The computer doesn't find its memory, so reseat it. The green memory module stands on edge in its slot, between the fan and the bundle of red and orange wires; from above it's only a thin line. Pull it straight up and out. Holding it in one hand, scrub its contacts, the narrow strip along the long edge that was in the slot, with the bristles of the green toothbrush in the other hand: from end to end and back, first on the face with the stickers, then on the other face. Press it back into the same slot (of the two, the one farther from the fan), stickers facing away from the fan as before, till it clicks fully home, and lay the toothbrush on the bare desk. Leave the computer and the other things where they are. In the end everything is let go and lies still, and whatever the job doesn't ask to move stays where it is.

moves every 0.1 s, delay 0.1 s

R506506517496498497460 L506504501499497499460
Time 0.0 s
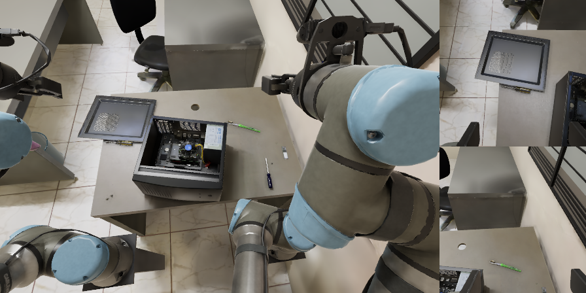C560 R544579339509558581599488498087 L390613349493587548599500514087

R513511535493496495460 L512509502498495498460
R519521556489493492460 L524519504497489497460
R521525562488492491460 L532526505496485496460
R519534565486490490473 L543533507494480494460
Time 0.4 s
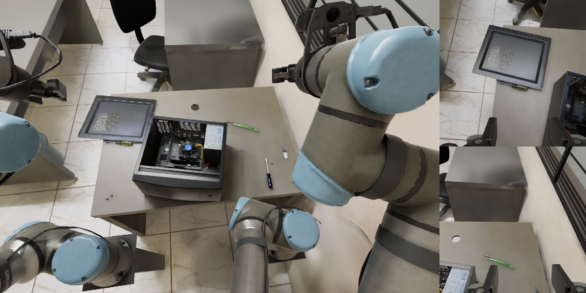C560 R549584352509565576598482504051 L395617349492589545597497523052

R518537564485489490484 L547536507494478493462
R514542561486487491500 L551539508493477493474
R512544560486487492500 L551539507493477494490
R509550556487486492500 L550539508493477493500
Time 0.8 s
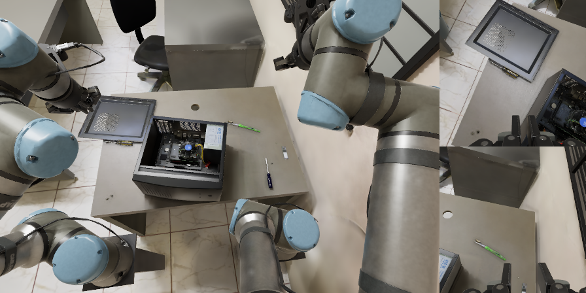C560 R555597374507576564593472523030 L412630352488593536587492549010

R507553555486486492500 L550540507493477493500
R504556551487485493500 L551539507494477493500
R503559548487485493500 L551539507493477493500
R501561544487484494500 L551539507493477493500
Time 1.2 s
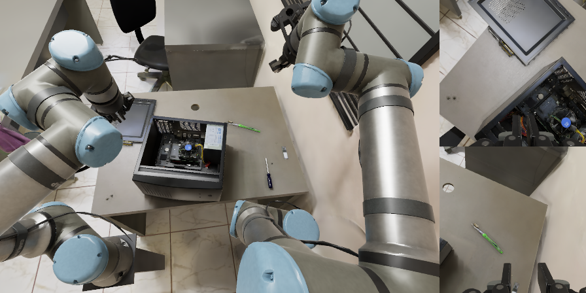C560 R558617394504586551585470544030 L430644355488596524568491572009

R500564541487484494500 L551539508493477493500
R498566537488484495500 L552538508494477493500
R497568534488484495500 L552537508494477493500
R496569530488484495500 L551538508493477493500
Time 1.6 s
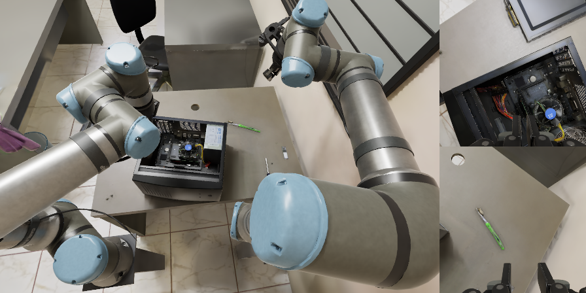C560 R558640408502593538572473564030 L449658357491599513544493590009

R496572527488484496500 L551538508493477493500
R495572523489484496500 L545541507494477493500
R495573520489485497500 L539543506494478493500
R495574516488485497500 L526550503496487496500
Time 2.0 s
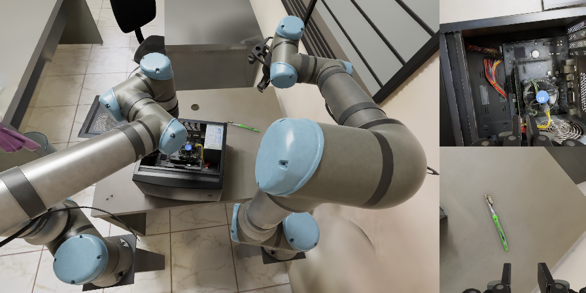C560 R556666417500597524556480580030 L466673360497600503516498599009

R496575513488485498500 L518555502498495498500
R495576509489484498500 L508557500
R495576505489485499500 L503556501
R495568501490486499500 L500544500
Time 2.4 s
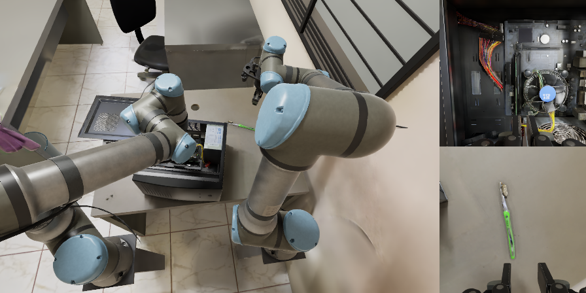C560 R555693421500600509539492592030 L472692361500600500508500600009

R496561499491488499500 L500532500
R497534500495493499500 L500515500
R499516500498497500500 L500507499
hold
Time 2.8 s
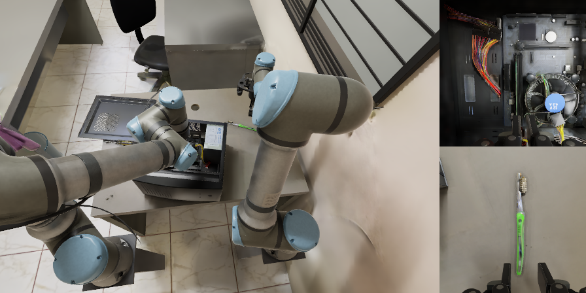C560 R554711421500600500527500596030 L472702361500600500508500600009

hold
hold
hold
R501508500 L500507499
R501516500 L500514499
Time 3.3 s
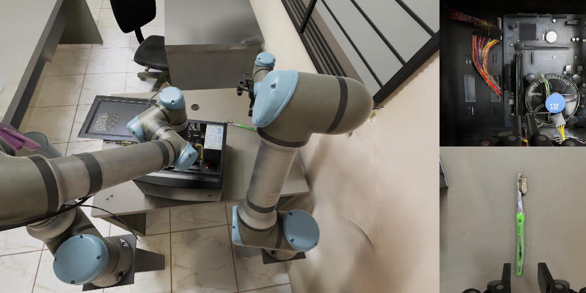C560 R554712421500600500527500596030 L472703361500600500508500600009

R502532500 L499528498
R503541499 L500536498
R503548499 L499543497
R502548499 L500542498
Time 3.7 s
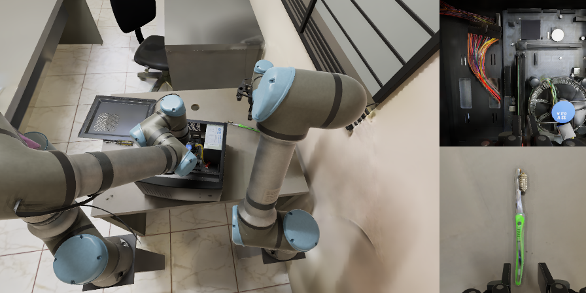C560 R554722421500600500527500596030 L472712360500600500508500600009

R501540499 L499534499
R501532499 L500526500
R500517499 L500513500
R500509499 L500507500
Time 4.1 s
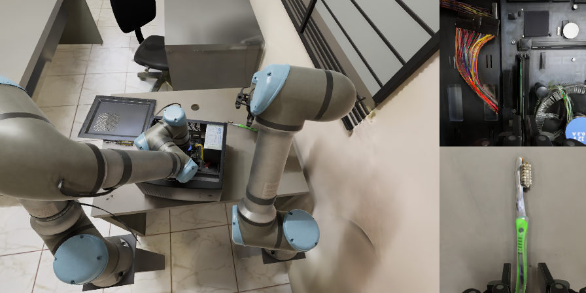C560 R555735421500600500527500596030 L472724360500600500508500600009

R500502499 L500501500
hold
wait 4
R500506499 L500505500
R500513499 L500510499
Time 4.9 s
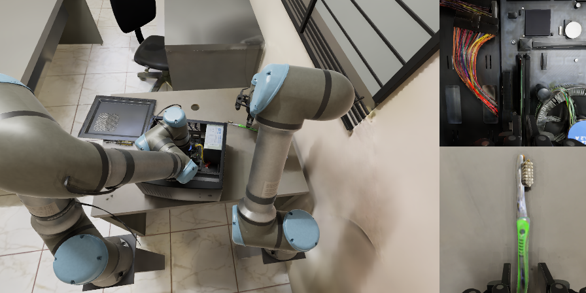C560 R555737421500600500527500596030 L472725360500600500508500600009

R500516499 L500513499
R500514500 L500512499
R500512500 L500511500
R500512500 L500511500
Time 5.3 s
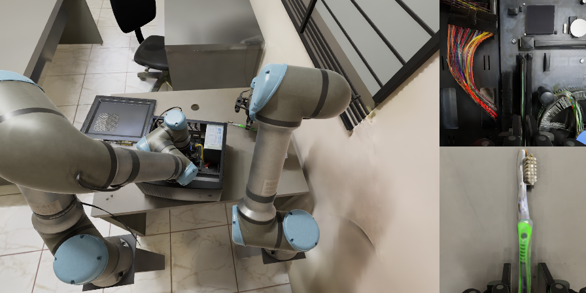C560 R555742421500600500527500596030 L472729360500600500508500600009

R500508500 L500507500
R500504500 L500504500
R500500500500500500470 L500500500500500501491
R500500500500500500470 L500500500500500501491
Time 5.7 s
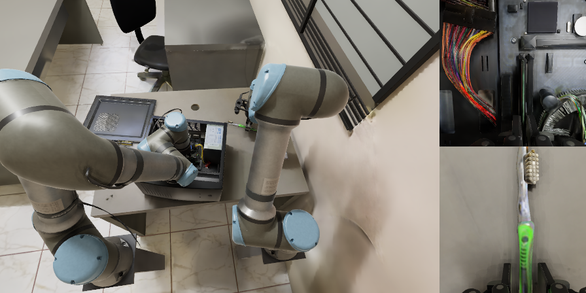C560 R555744421500600500527500596029 L472731360500600500508500600009

R500500500500500500471 L500500500500500500491
R500500500500500500486
R500499500500500500486
R500500500500500500486
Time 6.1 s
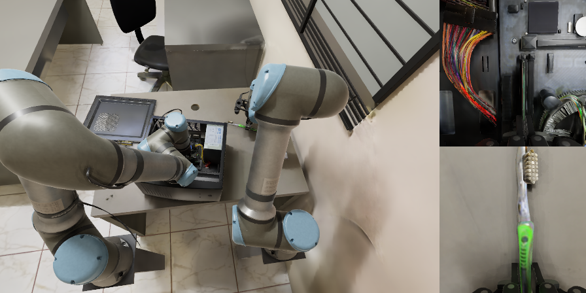C560 R555744421500600500527500596014 L472731359500600500508500600003

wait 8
R500493500 L500496500
R500487500 L500493500
R500475500 L500486500
R500469500 L500483501
R500452501 L500464501
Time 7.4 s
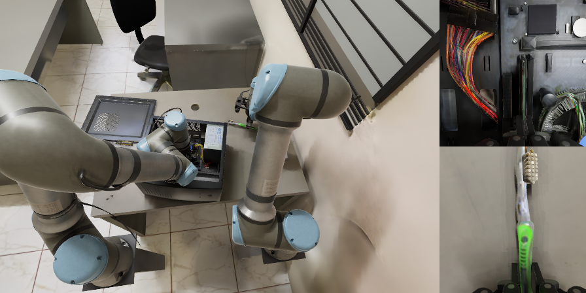C560 R555739420500600499527501596014 L472729359500600500508500600003

R500441502 L500450501
R495435502 L501432501
R489439501 L501429501
R477452501500494502490 L500425502
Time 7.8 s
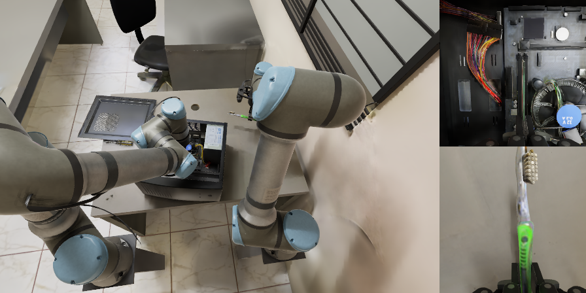C560 R554720421500600499527501596014 L472710360500600500508500600003

R469461501499487505490 L500427503
R454476501498477509490 L499439510503501498498
R443482500497472512490 L499452517507501495498
R433490500497469513490 L498469524517503486498
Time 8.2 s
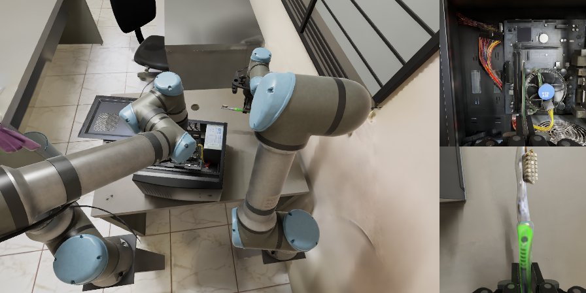C560 R542707421493600497509504600014 L472686362502600502509498600003

R431494499496469513490 L500475527525504479498
R430496500497469512490 L498483532531506474498
R429497499496468512490 L499485536531506474498
R429497499496469512490 L497488539531506474498
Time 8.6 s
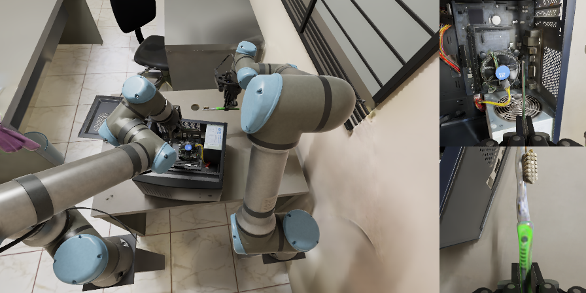C560 R517705421480597487469506595014 L472677372528591531509465593003

R430496499496469513490 L498489538530506475498
R438496499497473512490 L497491532526505479498
R446497498497476510490 L498493527522504482498
R461496495498484506490 L498496519515503488498
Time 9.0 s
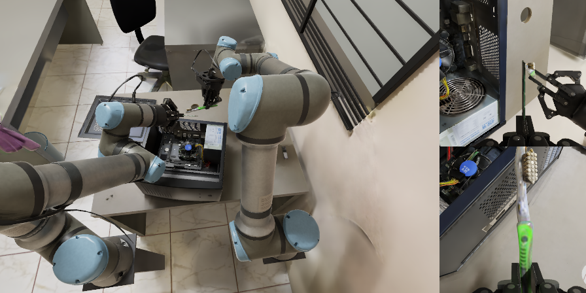C560 R493703421472592474436502577014 L472673385555562556500433574003

R470494493499489504490 L498498514511502491498
R479491489500496502490 L499499507505501496498
R480489487 L500500503
R483488484
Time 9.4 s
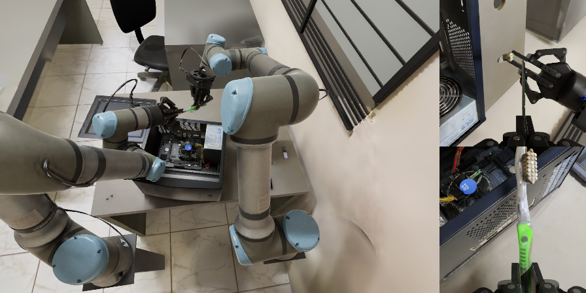C560 R483701418471591469427500568014 L472672390562548562494424565003

R484487485
R490491491
R496496496
hold
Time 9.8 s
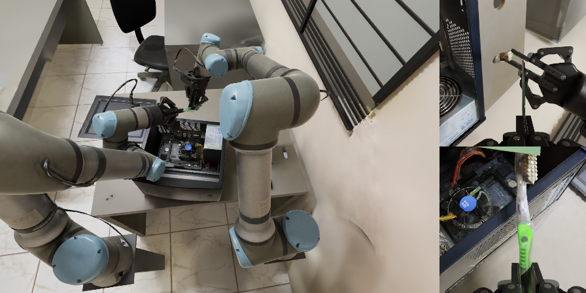C560 R478698414471591469427500569014 L472672390563548562494424565002

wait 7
R500495503
R501490506
R501490507499500501490
R501494505498500502490
R502497501498500503490
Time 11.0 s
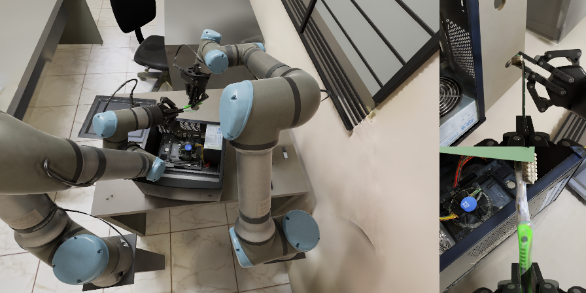C560 R478695415470590469427500569014 L472672390562548562494424565002

R505497499
R512495494
R516491491499500501490
R523487487
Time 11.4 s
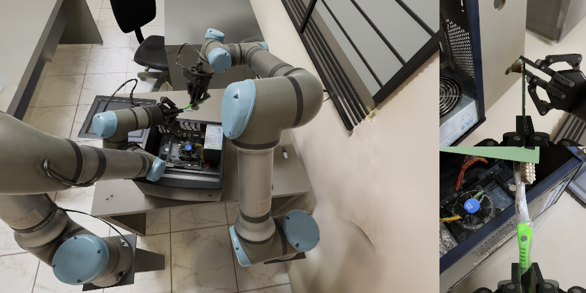C560 R481693414468589468427499569014 L472672390562548562494424565002

R526485486499500502490
R530483484
R531482483499501502490
R530482483
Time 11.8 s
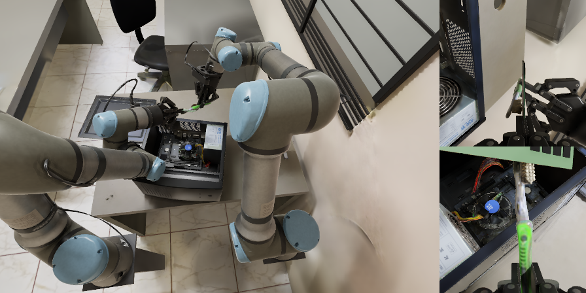C560 R490688409467588467427498569014 L472672390562548562494424565002

R529483484499501502490
R525486486
R523488488499500502490
R515491491
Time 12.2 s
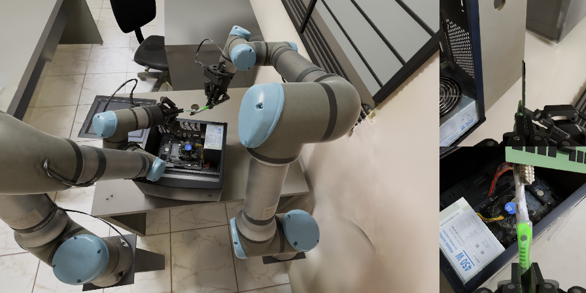C560 R500682403465587466428498569014 L472672390562548562494424565002

R511494494499500502490
R502499499
R497502502499500502490
R488507507
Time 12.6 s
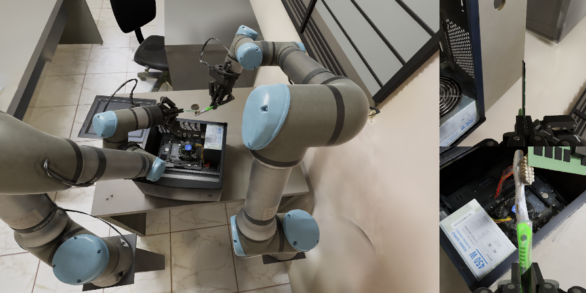C560 R503680401463586466428497569014 L472672390562548562494424565002

R483510510499500502490
R477514513
R474516515499500502490
R469518517
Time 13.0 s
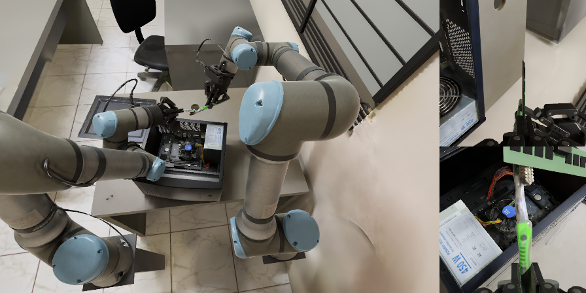C560 R497683405461585465428496569014 L472672390562548562494424565002

R469519518498501502490
R469519517
R470519517
R474516515499500501490
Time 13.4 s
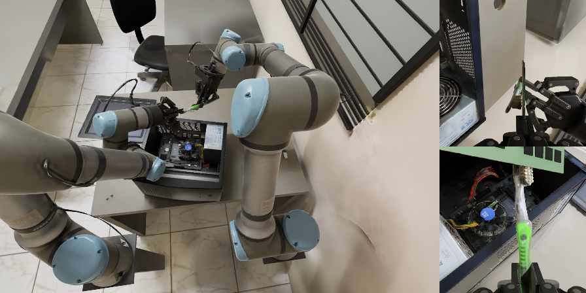C560 R486689411459584464429496570014 L472672390562548562494424565002

R477514513499500502490
R485510509
R488508506499500502490
R500511506
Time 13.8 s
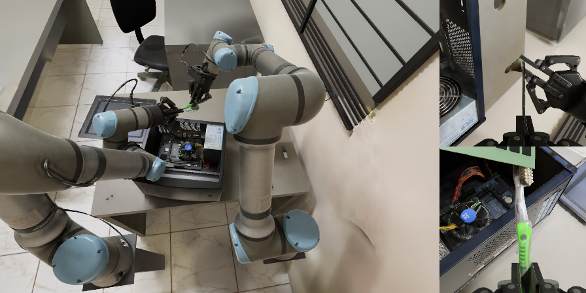C560 R479694415458583463429495570014 L472672390562548562494424565002

R507515507
R515519509 L500500500496497496498
R515520508 L500500500492494492498
R514512503 L500500500483487483498
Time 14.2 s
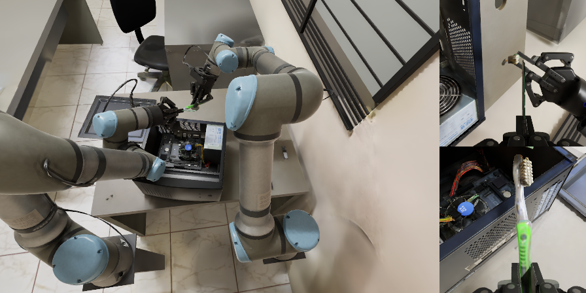C560 R482698418457582463429494570014 L472672390562548562490426567002

R512503497 L500500500476481476498
R515494492 L499500501468475468498
R518489490 L499500501464472464498
R521488489 L499501501462471462498
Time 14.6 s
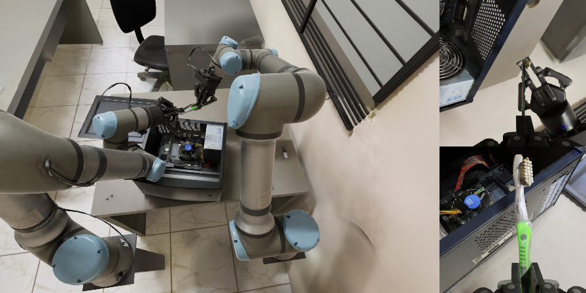C560 R486699417457582463429495570014 L472672390562548562454459579002

R521489489 L500500500462470462498
R521489489 L499501500462470462498
R520489489 L500500500462470462498
R520488489 L499500501462470462498
